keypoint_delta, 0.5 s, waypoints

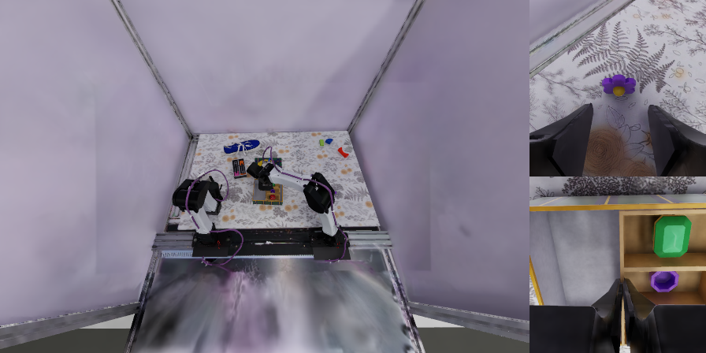R -10 897 443, 3 92 39, 100 -1 -5, 3. L -383 922 485, -66 21 73, 74 0 67, 49. Camera 958, -2 86 50, 100 2 0

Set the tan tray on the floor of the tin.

R504515494498497506489498506 L499499500504502503497502497
